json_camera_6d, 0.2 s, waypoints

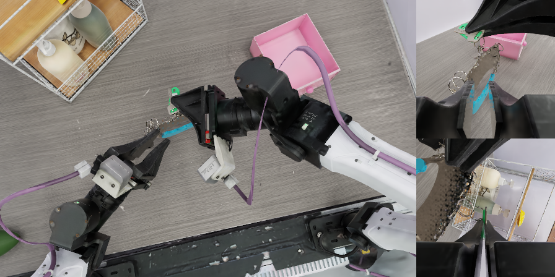R -55 -63 565, -91 10 41, -42 -18 -89, 4. L -95 2 592, 63 -78 5, 77 62 -13, 18. Camera 764, 0 -18 -98
{"right": {"position": [-0.055, -0.063, 0.565], "rotation": [0.010, 0.979, -0.203, -0.424, -0.180, -0.888], "gripper": 0.004}, "left": {"position": [-0.095, 0.002, 0.592], "rotation": [-0.070, -0.117, -0.991, 0.775, 0.619, -0.128], "gripper": 0.018}}

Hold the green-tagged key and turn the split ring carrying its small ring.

{"right": {"position": [-0.055, -0.063, 0.565], "rotation": [0.011, 0.979, -0.203, -0.423, -0.180, -0.888], "gripper": 0.000}, "left": {"position": [-0.089, -0.006, 0.587], "rotation": [-0.095, -0.084, -0.992, 0.784, 0.607, -0.126], "gripper": 0.011}}
